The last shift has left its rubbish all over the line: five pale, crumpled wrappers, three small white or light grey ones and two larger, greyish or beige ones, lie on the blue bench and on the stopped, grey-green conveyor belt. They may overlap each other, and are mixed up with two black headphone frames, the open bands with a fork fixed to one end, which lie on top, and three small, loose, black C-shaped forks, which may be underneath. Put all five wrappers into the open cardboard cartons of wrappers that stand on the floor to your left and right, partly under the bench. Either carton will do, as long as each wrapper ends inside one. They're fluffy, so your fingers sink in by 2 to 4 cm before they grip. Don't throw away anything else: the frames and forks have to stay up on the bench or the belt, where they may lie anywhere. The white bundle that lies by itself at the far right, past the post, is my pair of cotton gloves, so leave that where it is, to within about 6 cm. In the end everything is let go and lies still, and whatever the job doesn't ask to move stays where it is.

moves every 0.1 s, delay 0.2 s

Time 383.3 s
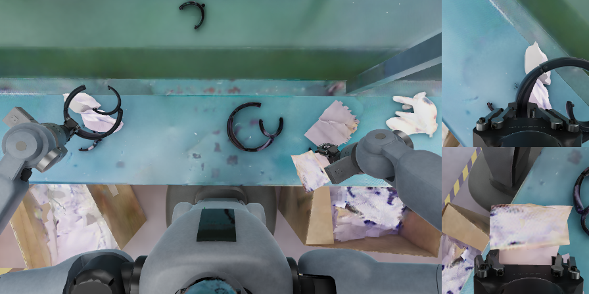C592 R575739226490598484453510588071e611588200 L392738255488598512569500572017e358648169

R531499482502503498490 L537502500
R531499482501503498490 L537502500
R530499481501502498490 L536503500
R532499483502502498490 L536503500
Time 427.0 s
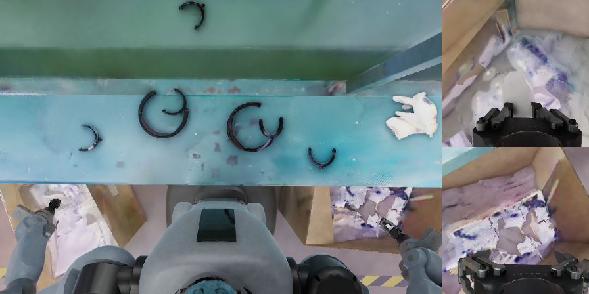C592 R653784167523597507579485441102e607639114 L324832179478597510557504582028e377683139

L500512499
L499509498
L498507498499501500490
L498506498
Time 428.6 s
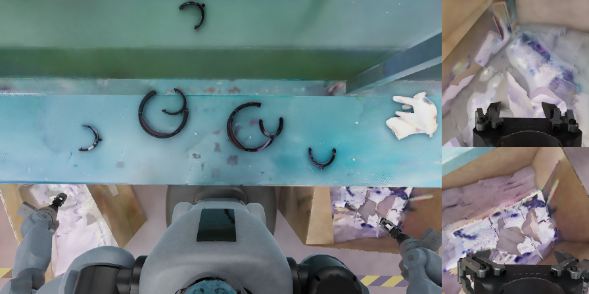C592 R653784167523597507579485441102e607639114 L323840179478597509558505581068e379690143

hold
hold
hold
hold
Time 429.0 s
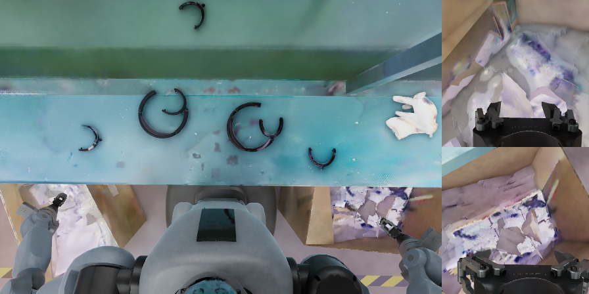C592 R653784167523597507579485441102e607639114 L323840179478597509558505581068e379690143

hold
hold
hold
L501486498500500500536
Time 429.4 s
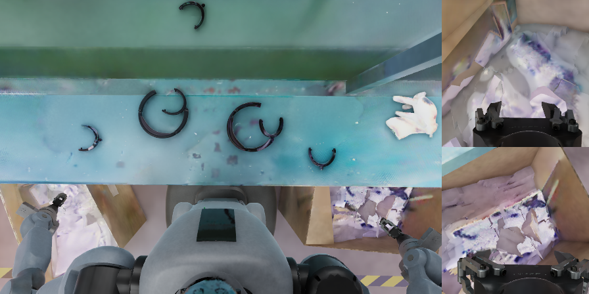C592 R653784167523597507579485441102e607639114 L323840179478597509558505581068e378689142

L501472497500500500536
L500460497500500501526
L502455499500501500508
L504453498
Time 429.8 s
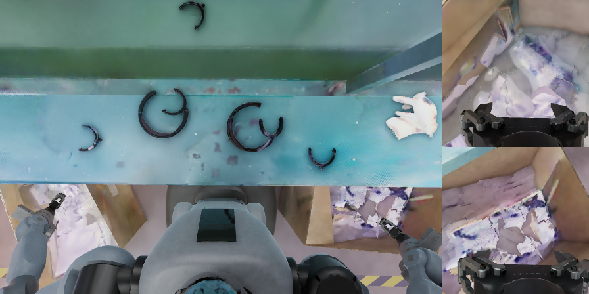C592 R653784167523597507579485441102e607639114 L322832177478597509557505582099e377682139

L504452498
L505452497e501458482
L504452497e505460482
L503452497
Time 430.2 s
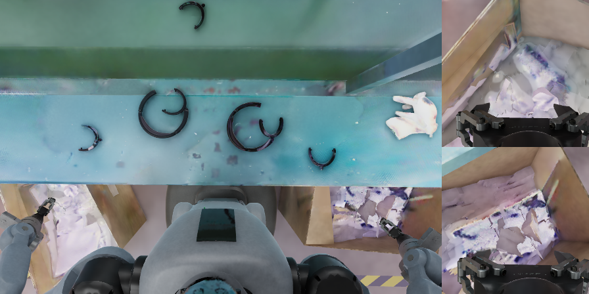C592 R653784167523597507579485441102e607639114 L322813176478597509558506581103e374664133

L503452497
L503452497
L503452497
L502472499
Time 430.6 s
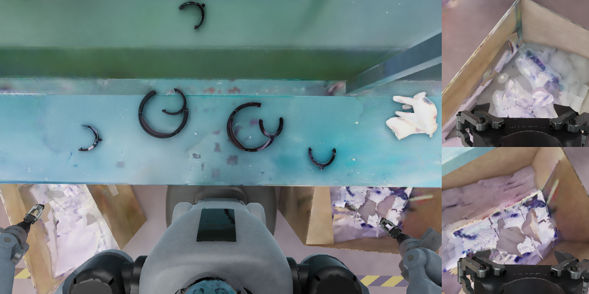C592 R653784167523597507579485441102e607639114 L323793174478597509558505581103e376649126

L502492501
L502500501
hold
hold
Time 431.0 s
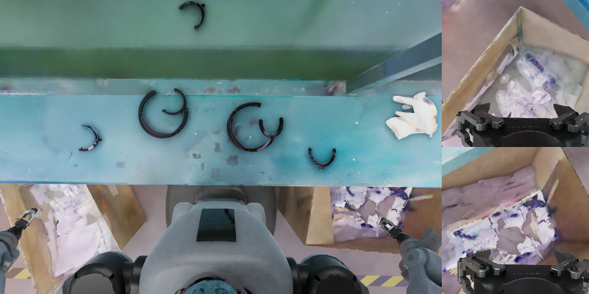C592 R653784167523597507579485441102e607639114 L323783174478597509558505581103e379641122

hold
hold
hold
hold
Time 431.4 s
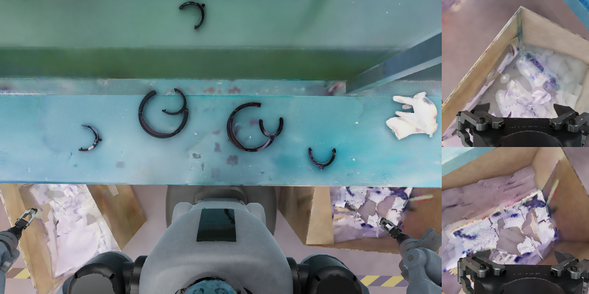C592 R653784167523597507579485441102e607639114 L323783174478597509558505581103e379641122

hold
hold
hold
hold
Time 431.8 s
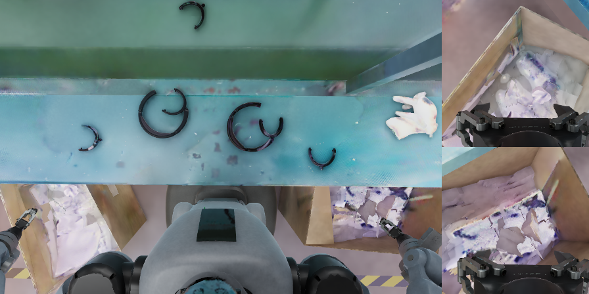C592 R653784167523597507579485441102e607639114 L323783174478597509558505581103e379641122

hold
hold
hold
hold
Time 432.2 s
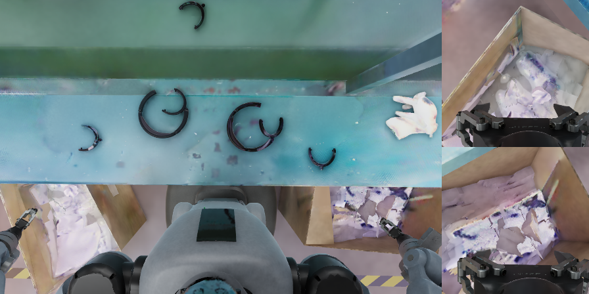C592 R653784167523597507579485441102e607639114 L323783174478597509558505581103e379641122

done
